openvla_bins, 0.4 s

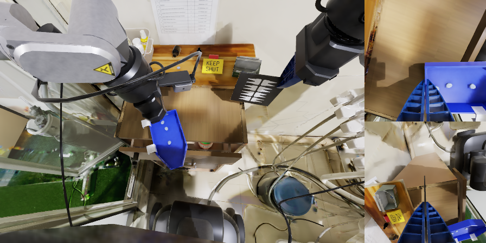R 233 -91 366, -1 33 95, -26 91 -32, 3. L -56 -26 471, 26 34 90, 30 86 -41, 3. Camera 444, -9 -40 -91

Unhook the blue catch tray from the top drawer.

128 128 128 128 128 128 0 122 111 136 122 103 75 0
